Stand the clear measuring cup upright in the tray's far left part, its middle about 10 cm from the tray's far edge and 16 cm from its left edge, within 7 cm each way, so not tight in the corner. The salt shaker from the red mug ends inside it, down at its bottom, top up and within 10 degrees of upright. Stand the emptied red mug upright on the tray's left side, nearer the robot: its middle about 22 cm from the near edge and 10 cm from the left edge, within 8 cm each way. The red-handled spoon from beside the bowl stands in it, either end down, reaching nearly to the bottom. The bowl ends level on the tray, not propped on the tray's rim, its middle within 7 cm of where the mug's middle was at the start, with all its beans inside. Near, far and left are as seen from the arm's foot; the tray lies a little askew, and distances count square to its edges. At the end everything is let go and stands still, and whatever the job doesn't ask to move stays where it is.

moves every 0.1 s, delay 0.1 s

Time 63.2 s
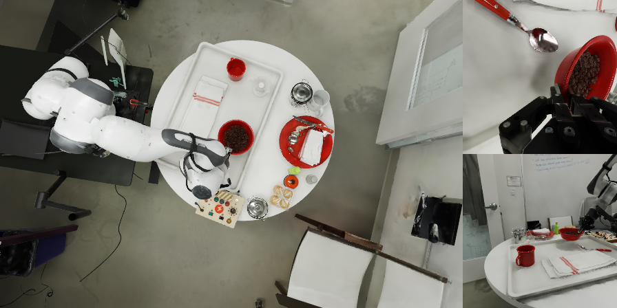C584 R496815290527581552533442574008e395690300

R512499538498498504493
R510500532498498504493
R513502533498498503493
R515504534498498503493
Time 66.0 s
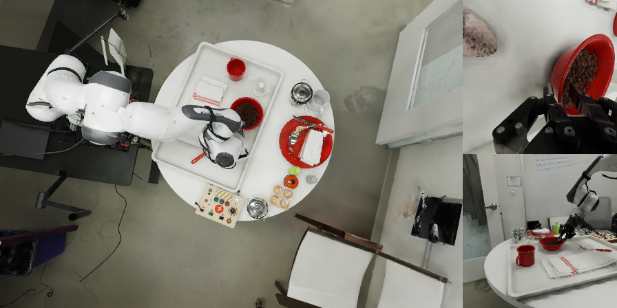C584 R511826321521582553528443577029e407699308

R497503498
R497503499
R497503499
R497502499
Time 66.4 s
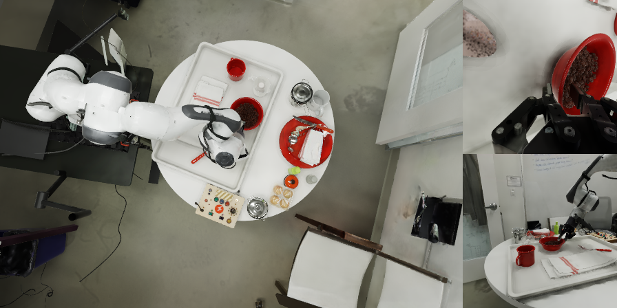C584 R511827321521582553529443577030e407700308

R498501499
R498500499
R498500499
R498500500
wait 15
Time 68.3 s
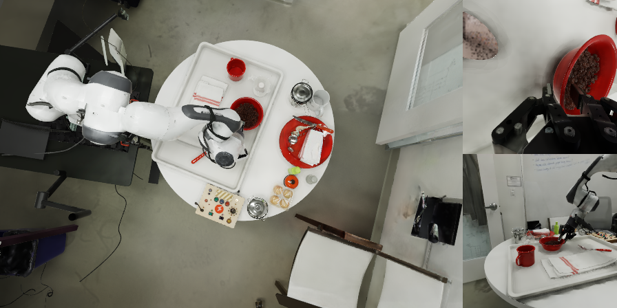C584 R511827321521583552529444577030e407699308

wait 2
R496484490
R493469480
R483463472497495499500
R473463470496491498500
R470471475496490498500
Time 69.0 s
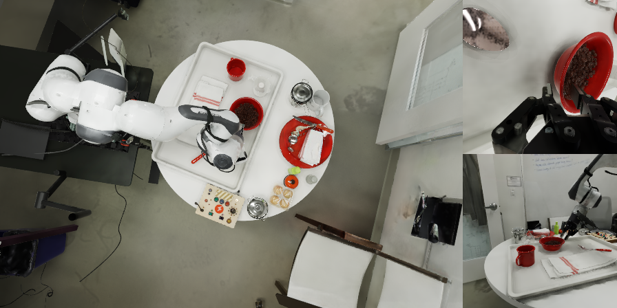C584 R509821315521584550527446579030e404695308

R463484479494486497500
R459495482491482495500
R455501482489479494500
R455503481488478493500
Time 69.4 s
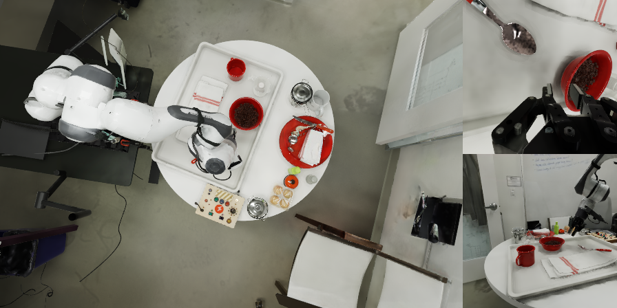C584 R502816308519587546517451585030e399688308

R455502479487478492500
R456501478487478492500
R456501478487478491500
R456500478486478491500
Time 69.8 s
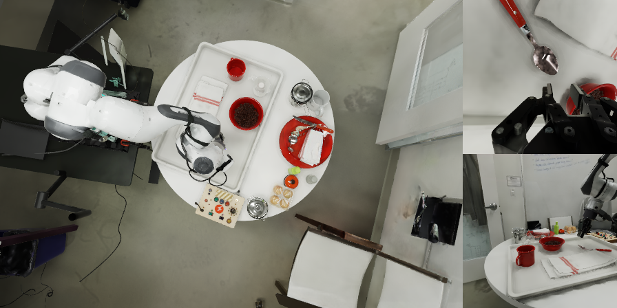C584 R487818301516592537491464593030e393682309

R457500478486478491500
R457500479486478491500
R461499481487479492500
R466499483489481493500
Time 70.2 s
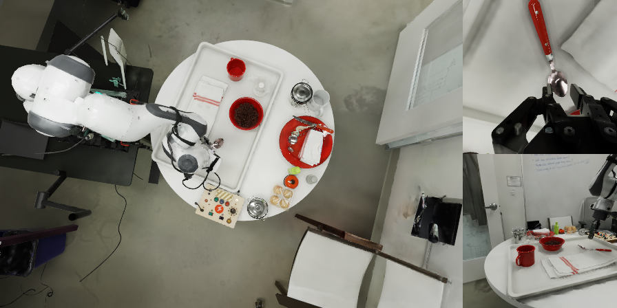C584 R474819293517595526469480593030e387677310

R473498487491484493500
R484497493494489495500
R488497495495491496500
R492497496496491496500
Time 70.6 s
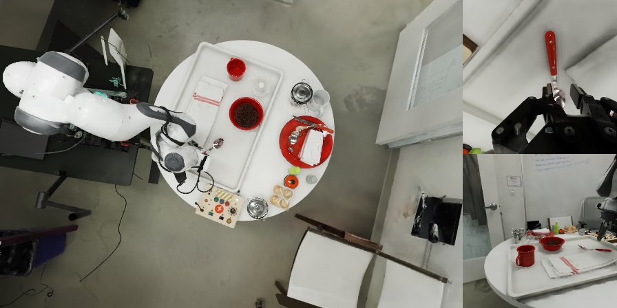C584 R465820289518596520455490589030e382674311

R493497495496492496500
R494497495497493496500
R495497495497493497500
R496497496497494497500
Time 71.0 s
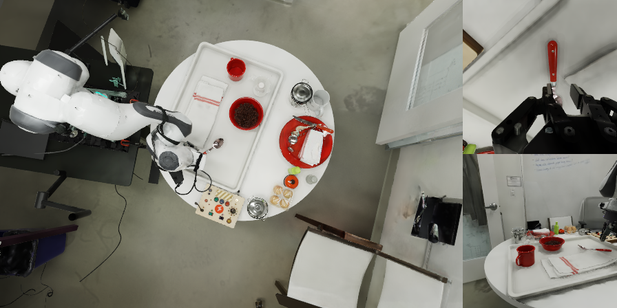C584 R461820287519597517449495586030e381672311

R497497496497494497500
R497498497498494497500
R500498498499496497500
R503497499499497498500
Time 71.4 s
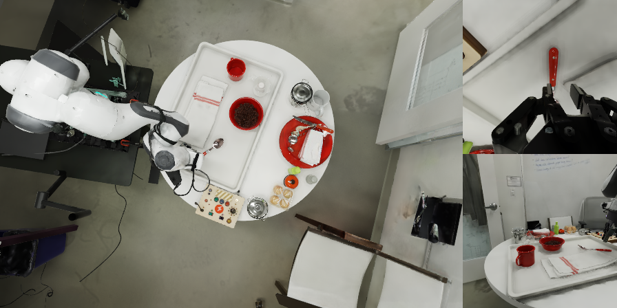C584 R458820286520597515445498583030e379672311

R505497500
R506497501
R507497501
R507497501
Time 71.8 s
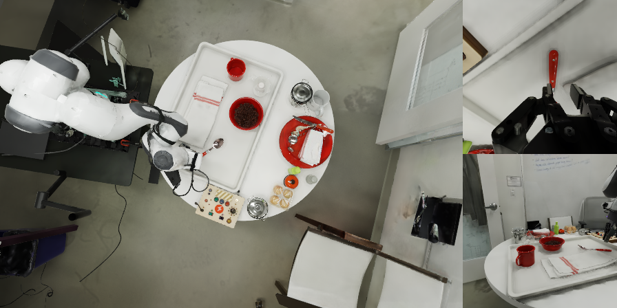C584 R458820286520597514444499583030e379671311

R506497500
R504498499
R503499498
R503500498
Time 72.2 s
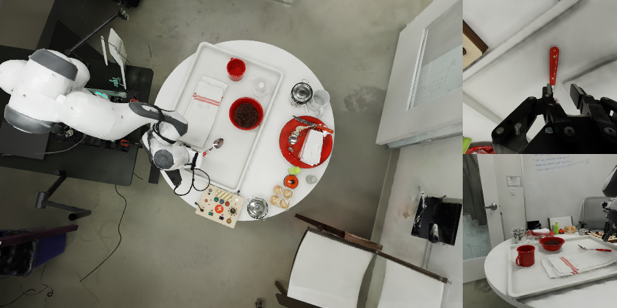C584 R459819286521597514443500582030e378671311

R503500499
R503501500
R502501500
R501502501
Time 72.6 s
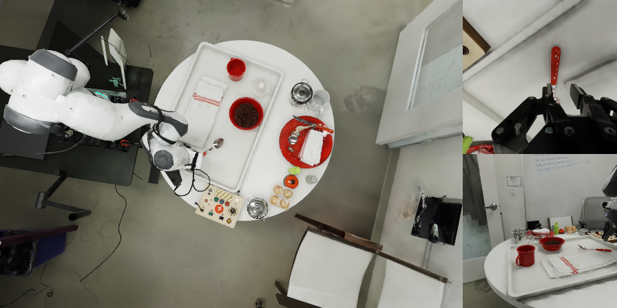C584 R459819286521597514443501582030e378671311

R500502501
R500502501
R500502501
R500502501
R500502501
R500502501
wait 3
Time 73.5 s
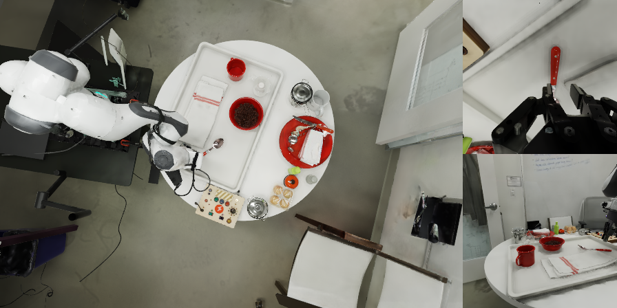C584 R459819286521597514443500582030e379671310

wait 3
R499512498501499500500
R499522497501498500500
R499522496
R500525495500498499500
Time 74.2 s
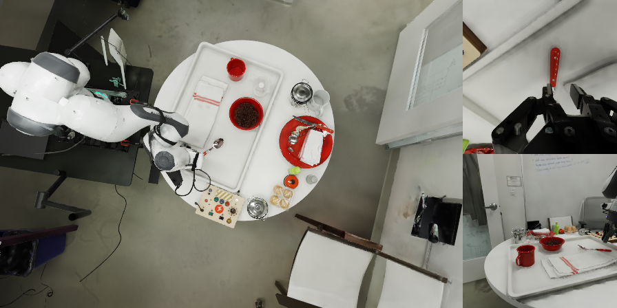C584 R459822286520597516442499581030e380673309

R502524494
R503523495
R503521496
R503517496
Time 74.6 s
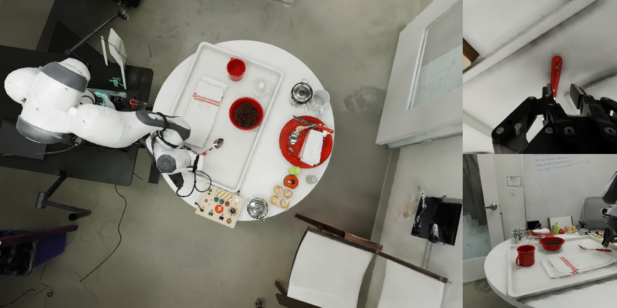C584 R458829286519597517440498580030e383677305

R503514496
R503511496
R503510496
R503510496
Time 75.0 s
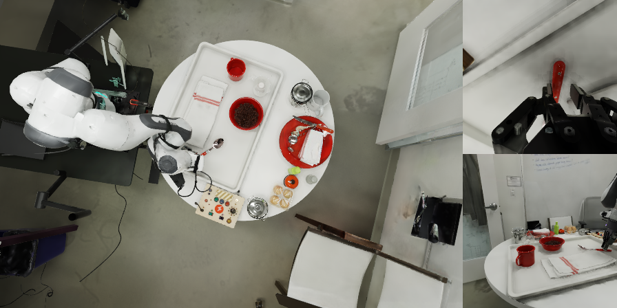C584 R458833286519597517440498580030e385679302

R502508497
R502506497
R502503497
R502502496
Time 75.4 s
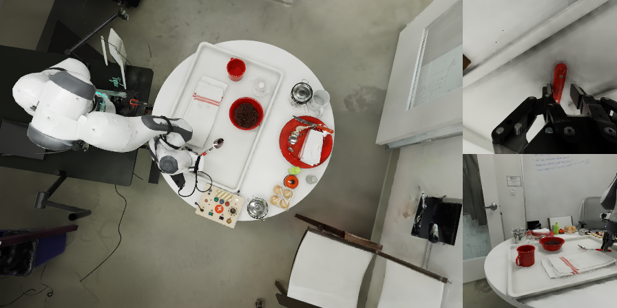C584 R458835286519597517440498580030e386681301

R502501496
R501501496
R500502498
R499502499
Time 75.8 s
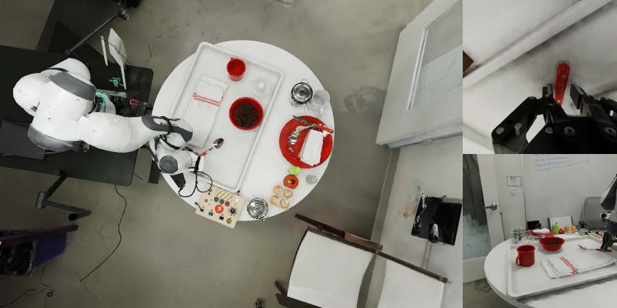C584 R459835285520597517440499580030e386681301

R499501500499499500470
R498501500499499500470
R498500501500500500474
R498500501500500500484
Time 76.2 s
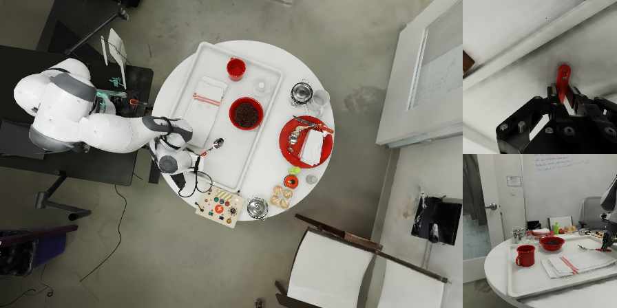C584 R459836284521597516440500580016e386682300

R498500501500500500486
R498500501500500500486
R498500501500500501486
R498500501
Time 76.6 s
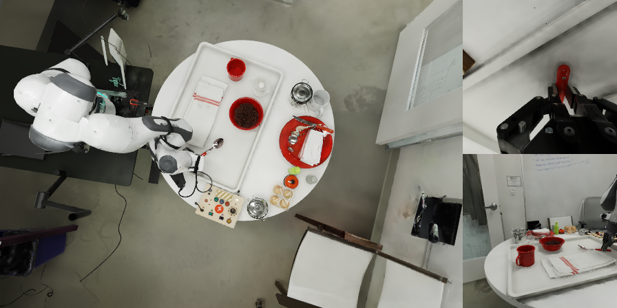C584 R459836284521596516440500580015e386682300

R498500501
R498500501
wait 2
R500482502499499501490
R501464503
R506445513494497505490
R510431523489494507490
R513424534485492509490
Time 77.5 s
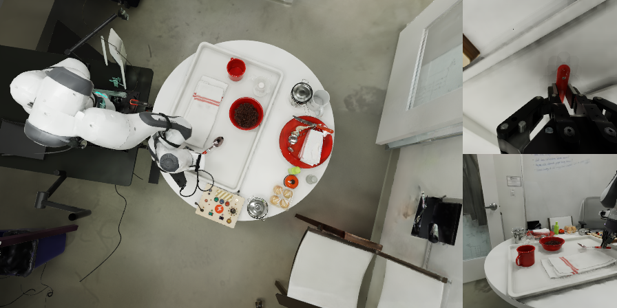C584 R460829285518597514437501578015e385678306

R514422543483491510490
R514427547483491511490
R514434546482492511490
R516448541483493509490
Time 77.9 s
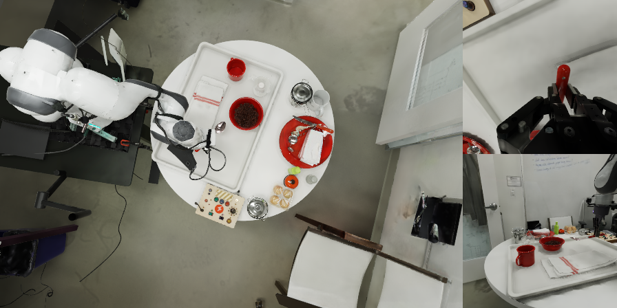C584 R466810299506600499427505568015e380668324

R519460536485494508490
R520469533487495507490
R517479520491497505490
R519483522491497505490
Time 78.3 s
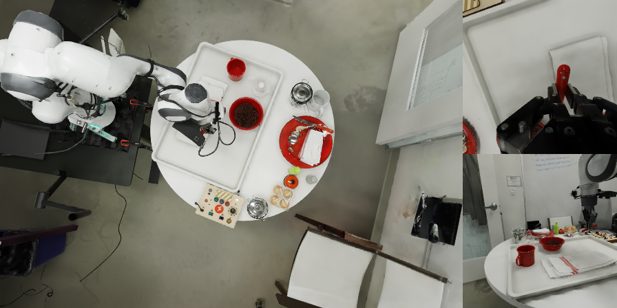C584 R470798312498599484420508560015e376665332

R521485527491497505490
R525486536489496506490
R523490530492497505490
R525492533492497505490
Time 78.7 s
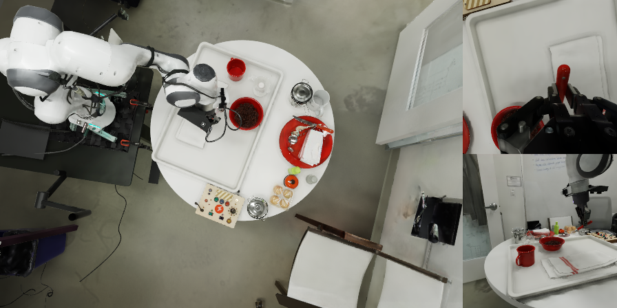C584 R472795318494597475417509555015e377665335

R526492533491496506490
R528491538490496506490
R525493532492497505490
R526493534492497505490
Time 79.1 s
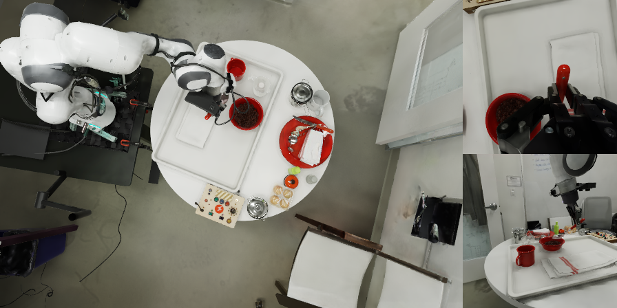C584 R477792329489593465413509549015e383668339

R526492535491496506490
R528490540490495506490
R524493534492497504490
R525494536492497505490
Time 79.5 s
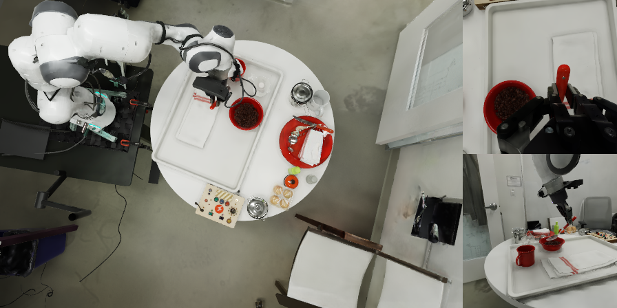C584 R481789337487589457410507543015e388671342

R525493537491497506490
R528491542490496506490
R524494535493497505490
R524495538492497505490
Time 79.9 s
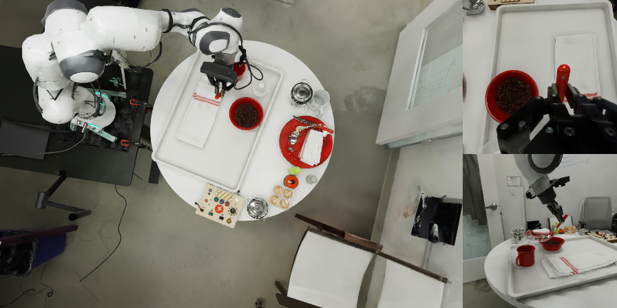C584 R486787346485584448407506537015e394677348

R524494539491496506490
R525493542491496506490
R522495537493496506490
R521497534495496506490
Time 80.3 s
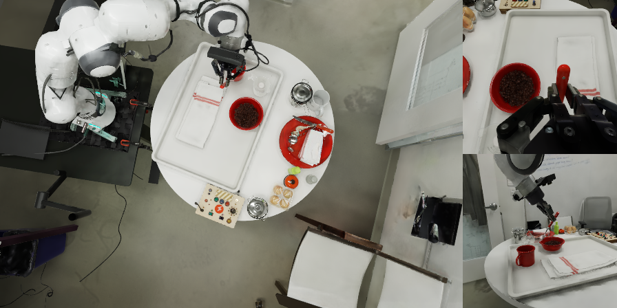C584 R492784358484577438405505531015e402685355

R519497528495497506490
R518497525496497506490
R516497523497497505490
R514498521497497504490
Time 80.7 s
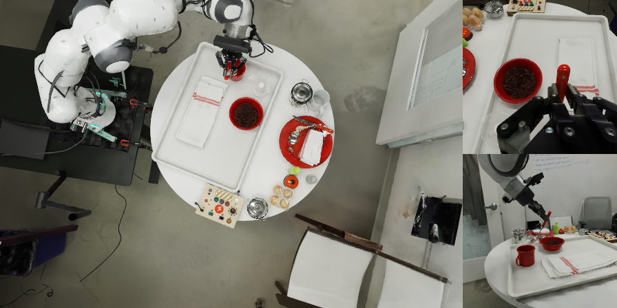C584 R496783365483572433404503528015e406693361

R511498518498498504490
R510498516498498504490
R509498514498499504490
R509498513498498504490
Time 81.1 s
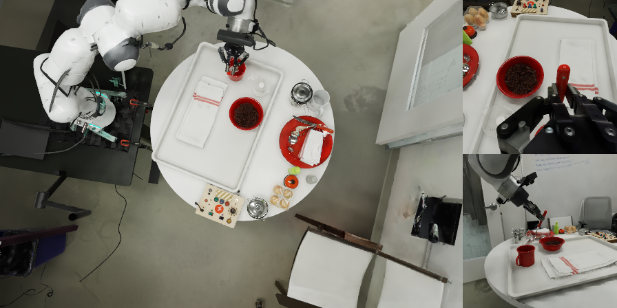C584 R498782369483570430403502526015e409699365

R508498514498498503490
R507499511499499503490
R505499509
R504500506
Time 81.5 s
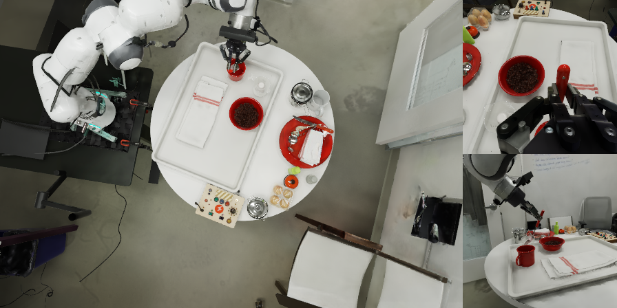C584 R499782371483568429403501525015e410703367

R503500505
R502499505
R501500505
R501500504
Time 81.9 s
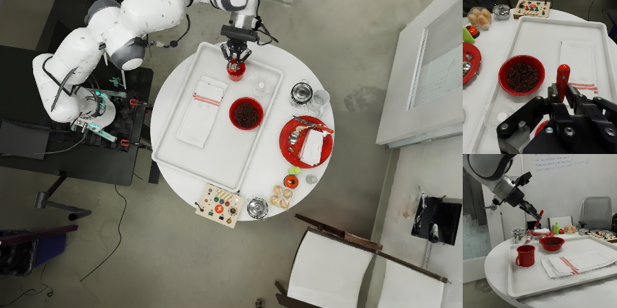C584 R500781372482568429403500524015e411705368

R500500503
hold
hold
hold
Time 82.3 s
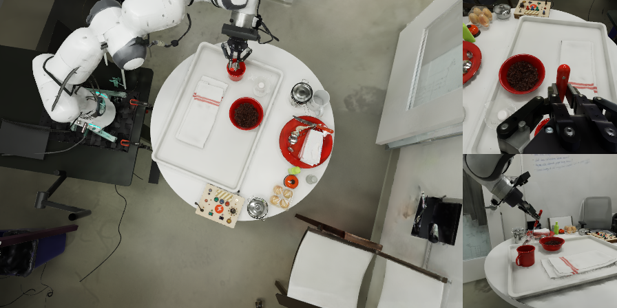C584 R501781372482567428403499524015e411707369

hold
R498501500
R498501500
R498501500
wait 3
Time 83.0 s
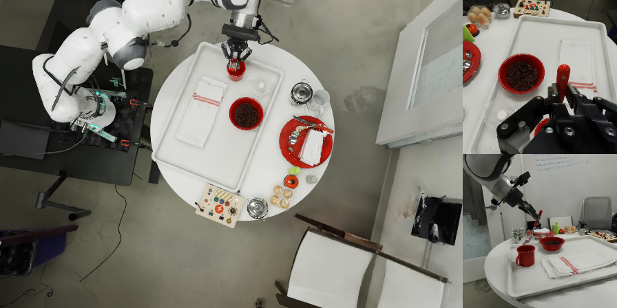C584 R501782373481568429403499524015e411707369

hold
R500511501
R500523503
R501537505
R503545507
R504542507
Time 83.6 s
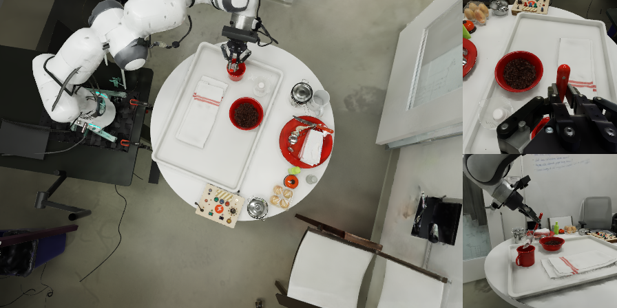C584 R500787373480568429403497524015e412709369

R505536508500500497490
R506529508500500496490
R507523508501500496490
R508519508501500496490
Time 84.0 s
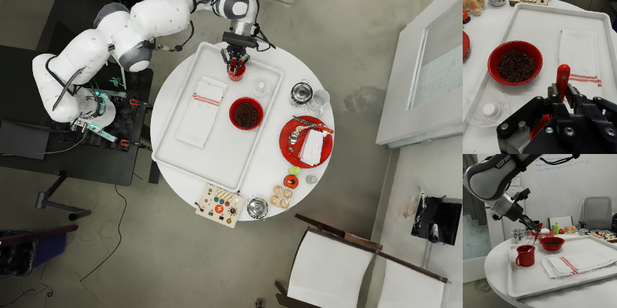C584 R499797374480567429403496524015e413714370

R508517507500501496490
R508515507500501496490
R508514506500501496490
R507514506500501496490
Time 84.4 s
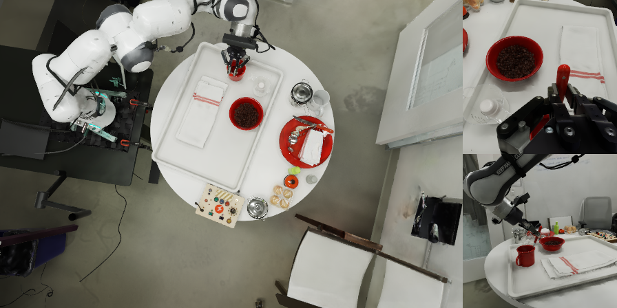C584 R499801374480567429403496523015e414716371

R507514506500501496490
R507511506501501497490
R507509506501500497490
R507507505501500497490
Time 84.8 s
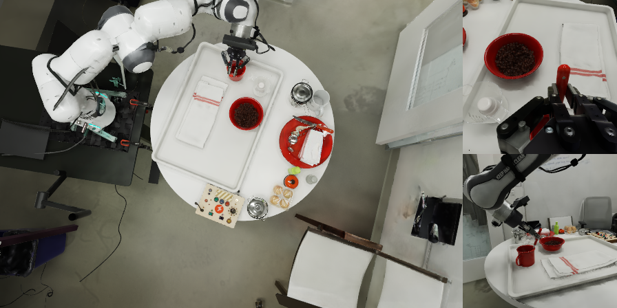C584 R499804375480567429403496524015e414718371

R507505505501500497490
R507505505500500497490
R506505505500500497490
R505505504500500497531
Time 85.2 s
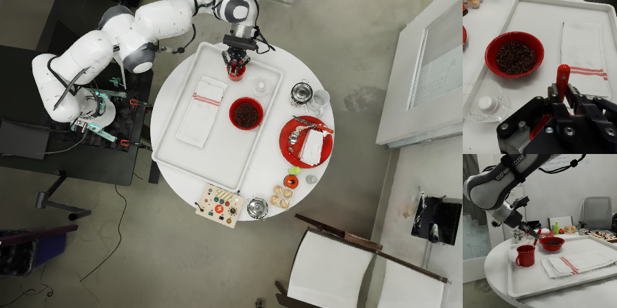C584 R500804375480568429403497524015e415719372

R504504503500501498531
R502502501500501498530
R501501500500501499520
R500500499500500500511
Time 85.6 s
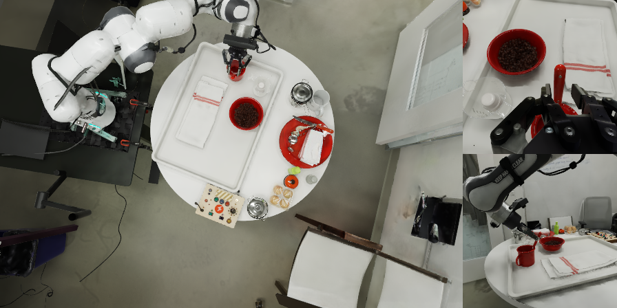C584 R501806376482568429403499524039e415720372

hold
hold
hold
R501488505504500499539
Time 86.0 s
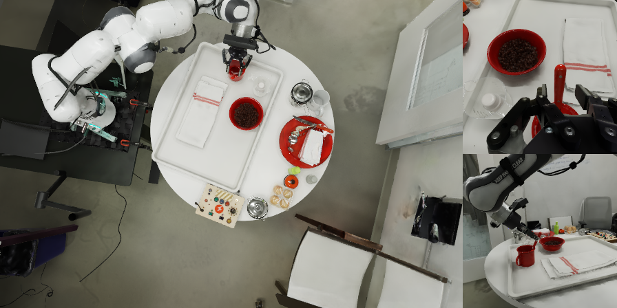C584 R501806376482568429403499524045e415720372

R502476512509500498539
R503460519515500497536
R502447523519500497527
R499440524521500497518
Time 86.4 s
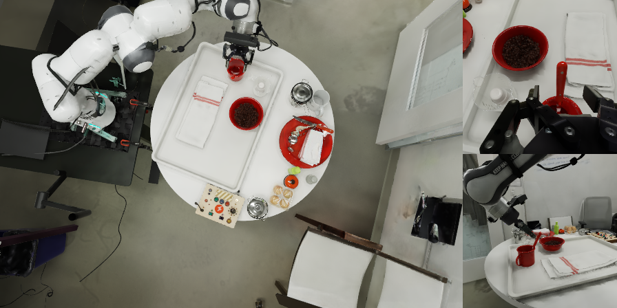C584 R504801380484574435403501525071e414717371

R496438523521499498509
R493457515515498500500
R490476507509497501500
R489494501504497502500
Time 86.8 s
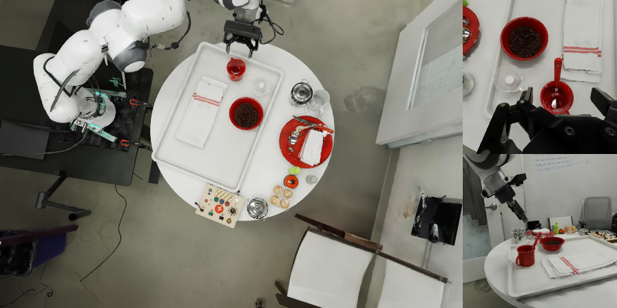C584 R507784387488586450404502527085e412706367

R489503499502497503500
R489504499501497503500
R491501499501497503500
R492498498501498502500
